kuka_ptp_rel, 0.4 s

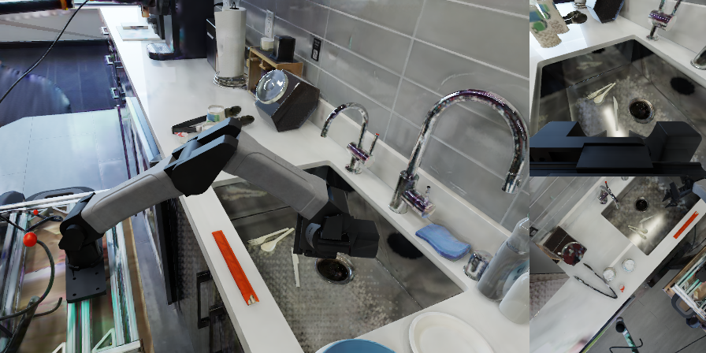R joints -26 145 116 -61 -54 -88, 479 -107 -4, 35 73 -59, 89 -45 -3, 43. Camera 92 -619 611, 36 75 -56, 92 -39 8

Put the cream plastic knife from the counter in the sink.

PTP_REL {A1 0.08, A2 0.23, A3 0.12, A4 -0.04, A5 0.13, A6 -0.16}
GRIP(44.1)
